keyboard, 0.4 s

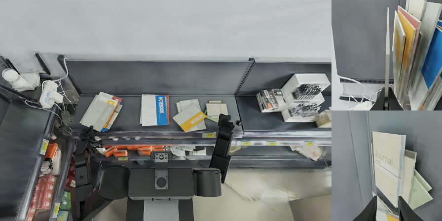R 407 1162 627, -1 56 83, 0 83 -56, 26. L -443 1143 526, 18 -2 98, 0 100 2, 3. Camera 1238, 2 87 50, 100 -3 0

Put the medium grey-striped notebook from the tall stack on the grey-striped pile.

L> d106 r12 s25 k1 e4 x3
